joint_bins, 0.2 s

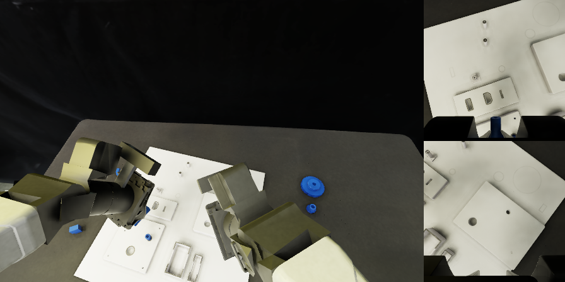R joints 32 100 75 -40 2 4, 320 -52 85, 38 19 -90, 47 -88 1, 36. L joints -9 96 68 -35 10 17, 357 177 76, 41 -24 -88, -48 -87 1, 11. Camera 198 -25 569, 62 9 -78, 10 -99 -3

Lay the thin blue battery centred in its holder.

115 116 114 132 127 126 125 110 121 119 131 115 104 0
